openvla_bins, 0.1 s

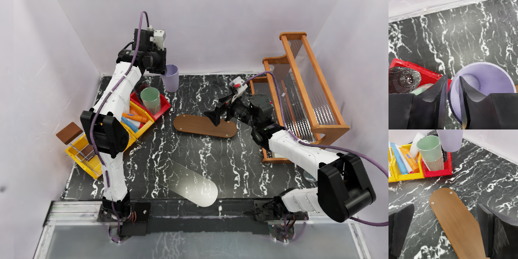R 78 -95 774, -75 -49 44, 66 -59 47, 90. L -131 -260 857, 26 -31 91, 96 16 -22, 11. Camera 849, -2 -51 -86

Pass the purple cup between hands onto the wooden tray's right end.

123 130 144 129 126 120 255 139 144 132 128 133 137 0
